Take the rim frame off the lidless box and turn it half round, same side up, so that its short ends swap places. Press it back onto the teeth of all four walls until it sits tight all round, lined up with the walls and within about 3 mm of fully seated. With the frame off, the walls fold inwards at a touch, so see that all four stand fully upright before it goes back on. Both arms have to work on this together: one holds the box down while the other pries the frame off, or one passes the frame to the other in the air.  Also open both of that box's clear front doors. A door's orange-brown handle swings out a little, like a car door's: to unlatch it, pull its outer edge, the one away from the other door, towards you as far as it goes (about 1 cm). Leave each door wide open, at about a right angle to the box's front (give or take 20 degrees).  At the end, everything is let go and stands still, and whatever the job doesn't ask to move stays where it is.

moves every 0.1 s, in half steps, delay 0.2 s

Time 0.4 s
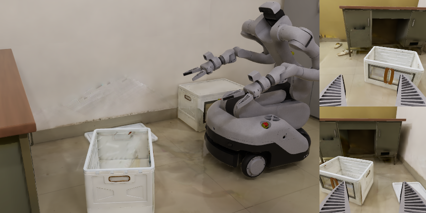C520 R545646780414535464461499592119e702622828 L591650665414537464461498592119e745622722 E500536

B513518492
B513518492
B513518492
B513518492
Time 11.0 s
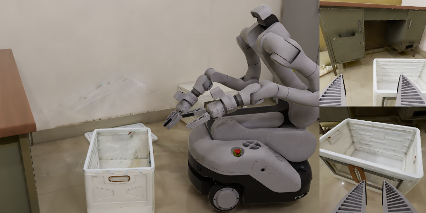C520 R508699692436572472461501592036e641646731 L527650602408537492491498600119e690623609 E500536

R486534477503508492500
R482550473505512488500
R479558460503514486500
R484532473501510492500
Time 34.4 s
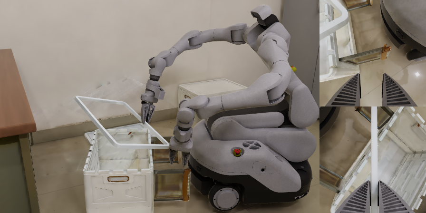C520 R478688685479595479427470438016e555590764 L521702596493594534598513484049e601584548 E500536

R472478530511478511490 L456442503493522514500
R470476532513478511490 L456440501491524513500
R472476530513480511490 L454440501491524515500
R472478530513478511490 L454442501491524515500
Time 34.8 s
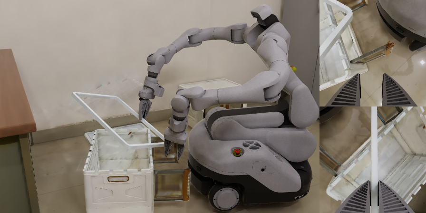C520 R473683690475595482441470425016e554587764 L514692596490595530593520467049e599582548 E500536

R470476532513476511490 L452440501489524515500
R470476530511480511490 L454442499491522513500e478472504
R468474524513480511490 L456440499491522513500e478468504
R468472522515478511490 L446430496491524517500
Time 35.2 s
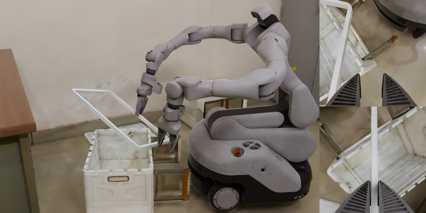C520 R467679695471595485455473415016e553583765 L506681596486596526584525451049e595580549 E500536

R469470516513478509490 L452440499491522515500
R465464516517476509490 L452444505487526515491
R457458515521472512490 L441438510483530517491
R455454513523470514490 L436448523481532517500e450466524
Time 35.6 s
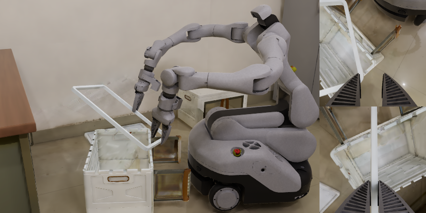C520 R462674699467594489470479407016e552579763 L496670596480595522572529437047e590575551 E500536

R457454513523470514490 L435462533481530517500e446464530
R473468508515482509490 L448460522487520513500
R473470508513484509490e493492485 L454470527487520511500
R467466514517478509490e491490481 L448480528479526513500
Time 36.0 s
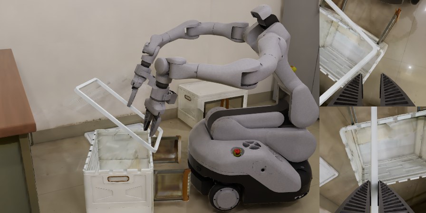C520 R454666701461592495490490401016e549575758 L485662600474595515555527421040e582571555 E500536

R477478508512484505490 L462484527485518509500e464468527
R485484507510490505490 L462482529485518509500e466462530
R483482507510490507490 L438462530481524515500
R488488505506494504490 L456472527487520511500
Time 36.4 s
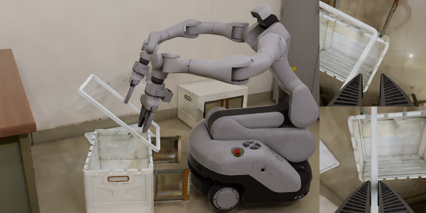C520 R449661702457590498501498400016e547573756 L478660605470595508542521412040e574568561 E500536

R496494506 L462482529487520509500
R495498508 L456484525481522511500e467468538
R498498506 L464484527485520509500e471464536
R498498506 L460470521489516509500
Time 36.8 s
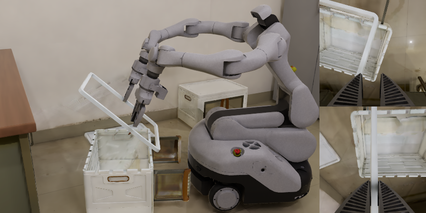C520 R448659702455589499504501400016e547572755 L468657610464593503527514405040e568564567 E500536

R498498506 L467480516489514507500
R498500506 L477490514490512505500
R498500504 L481492511492510505500
L485492509492508503500
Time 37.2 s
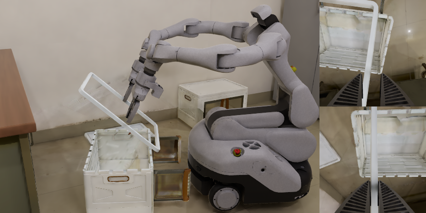C520 R448659703455589499504501400016e547572755 L461653615459591500516508402040e564559573 E500536

L490496503494506502500e493480516
L490496503494504502500e495478512
L484486501496504506500
L486488505496504504500
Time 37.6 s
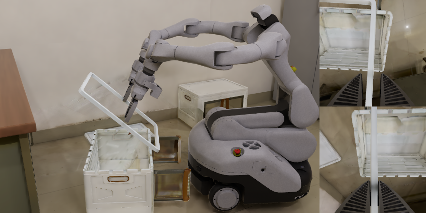C520 R447659703455589499504501400016e547572755 L459653617457590499511503401040e562557576 E500536

L492494501496504502500
L492496501496504502500
L496498498
hold
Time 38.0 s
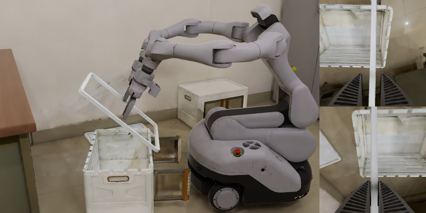C520 R447659703455589499504502400016e547572755 L456651618455589498508502400040e561556578 E500536

L500500494
L500500494
L500500494
hold
hold
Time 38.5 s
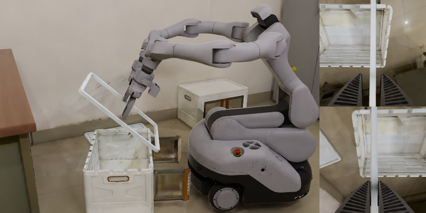C520 R447659703455589499504502400016e547572755 L456651619455589498508501400040e560556578 E500536

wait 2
L494512500
L486522497500502502500
L486532499
L488540499
